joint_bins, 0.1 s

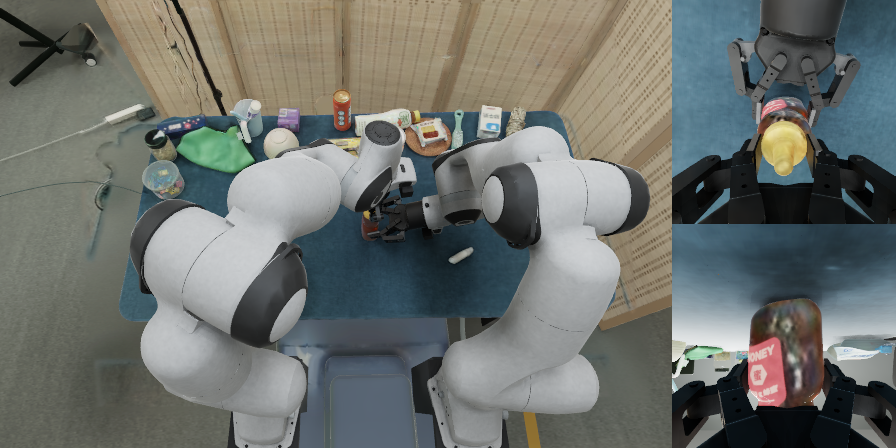R joints -5 28 8 -136 83 115 -27, 426 -29 64, -2 92 -38, -100 -2 1, 58. L joints -11 5 -21 -136 3 141 2, 426 -23 156, 0 0 -100, -99 -15 0, 38. Camera -45 53 1088, 42 2 -91, 0 -100 -2

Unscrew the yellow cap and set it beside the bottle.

128 128 128 128 128 128 128 55 126 128 130 128 128 128 93 0
